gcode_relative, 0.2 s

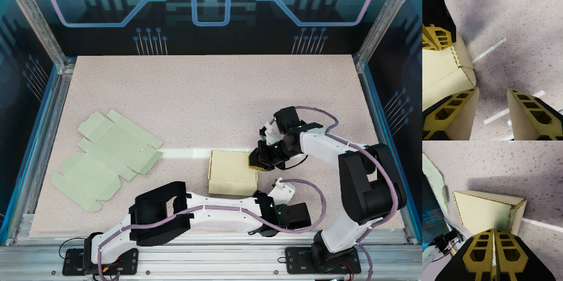R 273 -124 52, 2 61 -79, -4 -79 -61, 0. L 156 -159 34, 57 -14 -81, -52 -82 -22, 44. Camera -163 7 951, 50 -1 -86, -1 -100 0

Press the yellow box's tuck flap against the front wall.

T1 G91 G1 X0.0 Y0.0 Z0.0 A0.2 B-0.1 C0.1 S0.1
T2 G91 G1 X-0.6 Y1.9 Z2.2 A-0.3 B-0.2 C0.6 S44.8
